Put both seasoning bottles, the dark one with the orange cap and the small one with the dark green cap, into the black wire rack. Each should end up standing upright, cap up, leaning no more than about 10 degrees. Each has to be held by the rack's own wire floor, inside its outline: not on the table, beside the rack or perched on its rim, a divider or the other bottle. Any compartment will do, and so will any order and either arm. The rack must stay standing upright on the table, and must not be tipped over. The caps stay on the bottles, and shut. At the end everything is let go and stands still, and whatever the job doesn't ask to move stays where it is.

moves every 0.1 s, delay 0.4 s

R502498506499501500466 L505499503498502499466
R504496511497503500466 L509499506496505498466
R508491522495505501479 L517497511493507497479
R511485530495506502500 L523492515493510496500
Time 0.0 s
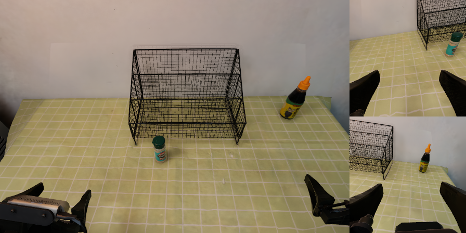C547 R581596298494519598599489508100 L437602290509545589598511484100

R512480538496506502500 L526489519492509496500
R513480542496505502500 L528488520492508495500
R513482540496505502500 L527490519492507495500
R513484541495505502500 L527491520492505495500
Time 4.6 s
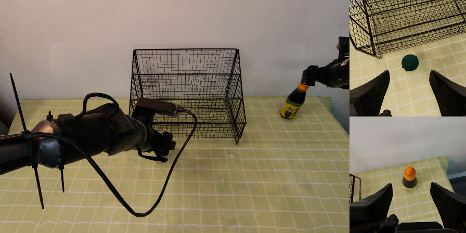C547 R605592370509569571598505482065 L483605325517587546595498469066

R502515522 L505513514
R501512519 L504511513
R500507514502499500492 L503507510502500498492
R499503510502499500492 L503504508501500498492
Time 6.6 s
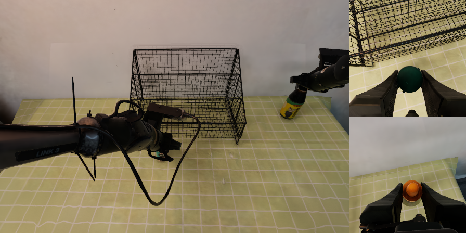C547 R608605382509571570598505483030 L486615332517587546595498468034

R458426484505491500490 L495454492
R457429482504491500490 L495454492
R455433479503490500490 L495454495
R455435478503490499490 L494455497
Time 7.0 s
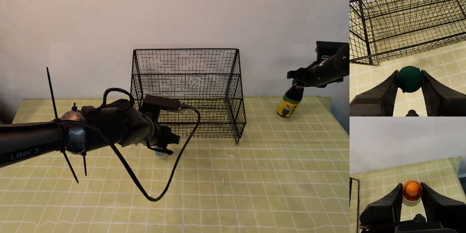C547 R600597379505573568599505487030 L485606331517587546595498470034

R460442479503491500490 L494462500
R465448481503492500490 L493468502
R469454483503493500490 L494473503
R479465487503495500490 L495481501
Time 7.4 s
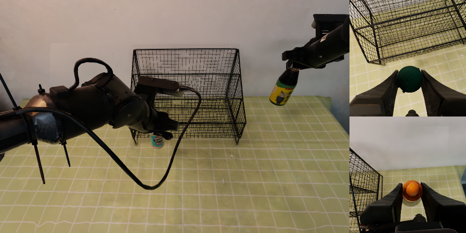C547 R584578375497572569600506499030 L484592330517587546595498470034

R477467487503495500490 L496484502
R473466487503494500490 L496487504
R467462486503493500490 L496486507
R476468489504495500490 L497491505
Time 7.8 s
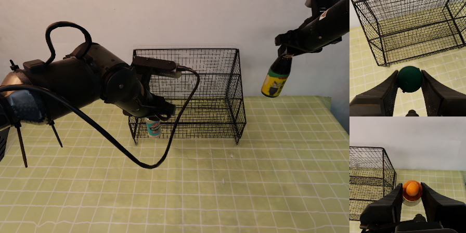C547 R572566370490572569599506509030 L483582332516587546595498470034

R475474491503495500490 L497495507
R472479493503494500490 L497497509
R465477493503492500490 L497496513
R460485498503492500490 L496498519
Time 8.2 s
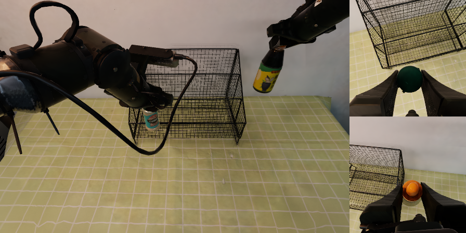C547 R562559367484572568598506517030 L482577334517587547595498470034

R461492502502492500490 L496500523
R467497505502494500490 L496502523
R476501508502496499490 L497503519
R485501509502498500490 L498503514
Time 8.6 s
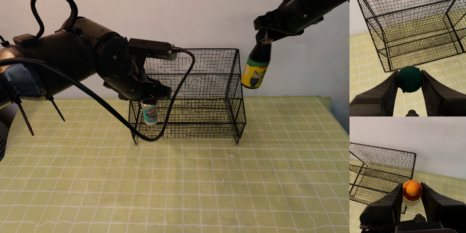C547 R551554365478571567597506525030 L481576338517587547595498470034

R490500509503499500490 L498502511
R493497508503499500490 L499501509499500501490
R494494508504499501490 L500500507
R495492507505499501490 L500500505
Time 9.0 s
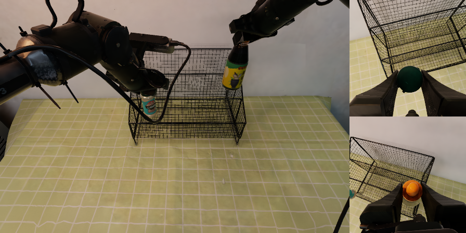C547 R538557366472572564594506534030 L479577346516587546595498470034

R495491506505500501490 L499500504
R494491505505499501490 L498500505
R495492505504499501490 L498500505
R496492505504500501490 L498500504
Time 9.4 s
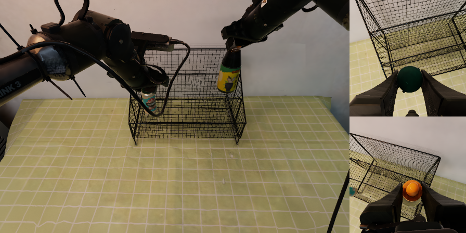C547 R536561369472573562594506535030 L479578350516587546595498470034

R498490504504500501490 L499500501
R499487503504500501490
R501485502505500501490 L501499498
R501485501505500501490 L501499498
